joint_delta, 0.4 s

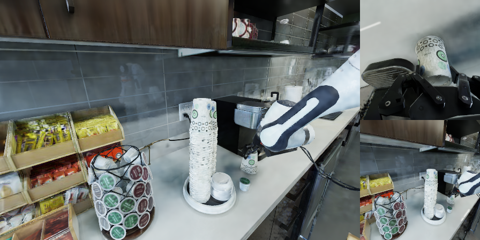R joints -9 -2 -8 -147 2 171 -1, 526 -159 82, 40 -11 -91, 30 95 1, 68. Camera 158 509 526, 80 -51 -32, -55 -83 -5

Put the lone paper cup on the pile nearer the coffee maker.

R501509500500505510495501
